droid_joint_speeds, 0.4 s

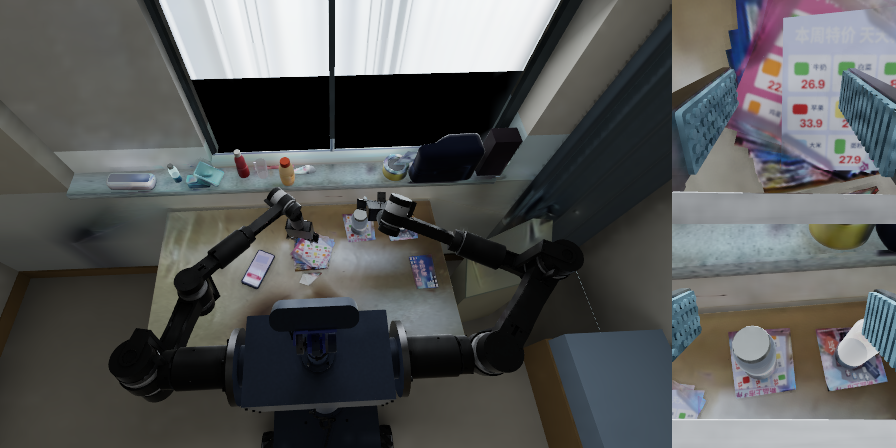R joints 7 50 -105 52 77 73, 572 -220 320, 72 -6 -69, -9 -100 0, 83. L joints 12 100 -31 104 -72 148, 545 61 70, 18 -3 -98, -20 -98 0, 58. Camera -133 -28 1413, 49 -3 -87, -5 -100 1

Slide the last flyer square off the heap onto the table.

[0.00, 0.00, 0.00, 0.00, 0.00, 0.00, 0.00, 0.10, 0.04, 0.07, 0.06, 0.08, 0.03, 0.76]
